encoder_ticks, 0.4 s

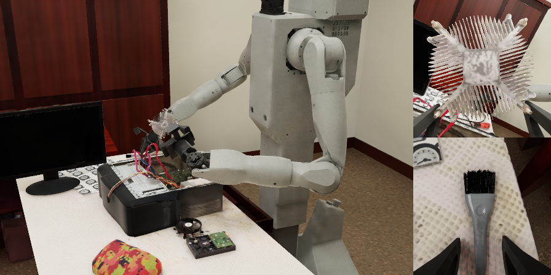R joints 11 -57 14 89 -71 -28 -19, 504 -540 15, 57 -12 -81, -19 -98 1, 42. L joints 4 23 -19 -100 49 21 55, 508 9 304, 19 -95 24, -90 -7 44, 82. Torso joints -203. Base. Head 0 48. Camera 932 1581 881, -32 -88 -34, -94 34 0
2178,1395,2211,3061,1235,1727,1831,42,2092,2307,1833,905,2607,2284,2668,82,-203,0,0,2048,2048,2589

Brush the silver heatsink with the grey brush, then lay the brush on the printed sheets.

2178,1395,2211,3061,1234,1726,1836,0,2092,2307,1833,905,2607,2284,2668,70,-203,0,0,2048,2048,2589
